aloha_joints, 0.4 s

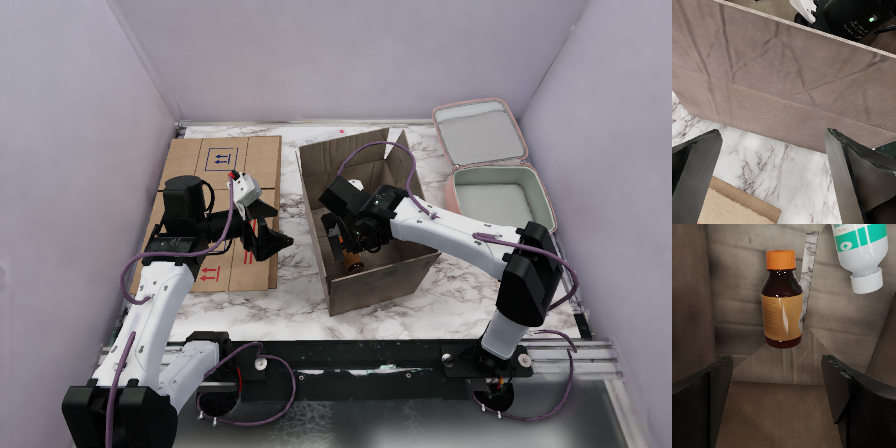R joints 54 103 86 -53 14 31, 244 -2 117, 37 13 -92, 33 -94 0, 73. L joints -2 56 44 -19 61 18, 245 158 220, 38 -88 -27, -88 -44 18, 87. Camera -114 44 854, 49 -1 -87, -1 -100 0
[-0.033, 0.981, 0.771, -0.340, 1.066, 0.310, 0.99, 0.949, 1.796, 1.498, -0.917, 0.240, 0.547, 0.82]

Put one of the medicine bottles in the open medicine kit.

[-0.033, 0.981, 0.771, -0.340, 1.066, 0.310, 1.00, 0.946, 1.803, 1.481, -0.906, 0.239, 0.546, 0.83]
